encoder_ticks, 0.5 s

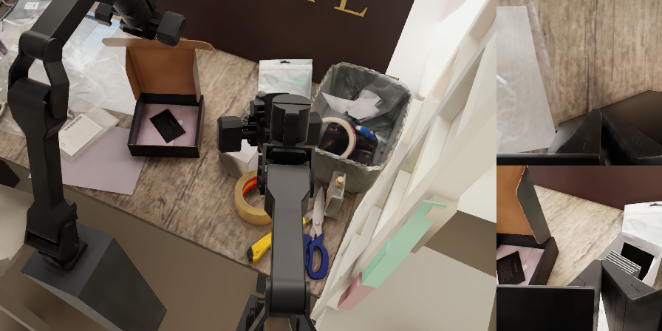R joints 18 67 47 -9 -16 1, 337 -69 219, 72 53 -45, 53 -84 -14, 0. L joints 0 117 124 -78 0 0, 453 233 209, 32 0 -95, 0 -100 0, 0. Camera -137 -240 882, 47 19 -86, 38 -92 0
2253,2807,2581,1951,1865,2055,0,2050,3377,3454,1164,2048,2052,0

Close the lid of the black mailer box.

2253,2807,2581,1951,1865,2055,0,2038,3320,3351,1185,2050,2055,0
